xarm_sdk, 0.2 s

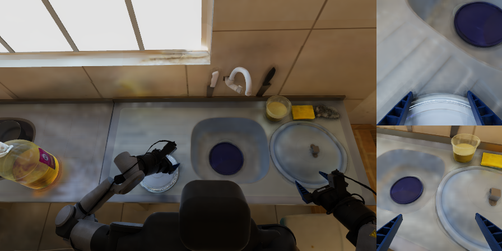R 241 -413 305, 75 32 -58, 36 -93 -3, 101. L 374 128 140, 44 -49 -75, -74 -67 0, 72. Camera -1 0 1213, 46 5 -89, 2 -100 -4
right.set_servo_cartesian([241.0, -412.8, 304.8, -176.6, -54.7, 18.5])
right.set_gripper_position(850)
left.set_servo_cartesian([374.3, 127.9, 140.1, 180.0, -41.4, -47.9])
left.set_gripper_position(606)

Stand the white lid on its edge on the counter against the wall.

left.set_servo_cartesian([351.3, 155.7, 138.9, 180.0, -41.1, -47.8])
left.set_gripper_position(603)
